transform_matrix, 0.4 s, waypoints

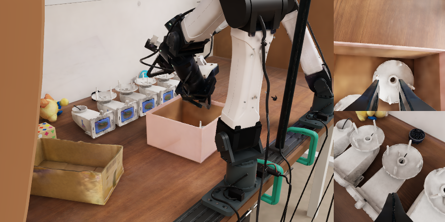R 510 -8 129, 61 51 -61, 64 -77 -1, 0. L 232 57 107, 1 -55 -83, -98 -15 9, 23. Camera -289 807 480, 61 -69 -40, -75 -66 -1
right matrix: 0.472 0.640 0.606 0.510 0.387 -0.768 0.510 -0.008 0.792 -0.006 -0.610 0.129; gripper: 0.000
left matrix: 0.175 -0.985 0.006 0.232 -0.819 -0.149 -0.554 0.057 0.546 0.092 -0.833 0.107; gripper: 0.023

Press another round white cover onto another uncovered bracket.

right matrix: 0.462 0.649 0.605 0.511 0.383 -0.761 0.523 -0.006 0.800 -0.010 -0.600 0.132
left matrix: 0.118 -0.990 0.073 0.248 -0.788 -0.138 -0.600 0.052 0.604 0.013 -0.797 0.107
